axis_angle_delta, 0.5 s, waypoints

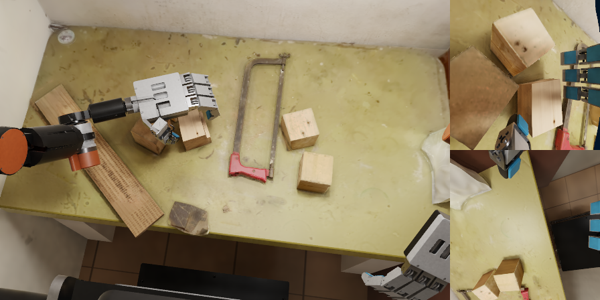R 272 -482 152, 55 0 -84, 48 -82 32, 141, tips -102 -34 150, -164 -200 127, -135 -219 125, -105 -236 123. L 532 112 74, 9 1 -100, 80 -59 7, 83, tips -103 52 142, -124 154 144, -94 167 143, -62 177 139. Camera 62 -55 1167, 35 4 -93, 12 -99 0

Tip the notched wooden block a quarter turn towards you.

right gripper: 14.2; ring: 0.0 0.0 0.0
left position: 0.0 -0.1 -1.2; rotation: 0.51 -0.10 -0.85 0.2; gripper: 8.6; thumb: 0.0 -0.1 0.0; index: 0.0 -0.1 0.0; middle: 0.0 0.0 0.0; ring: 0.0 0.0 0.0
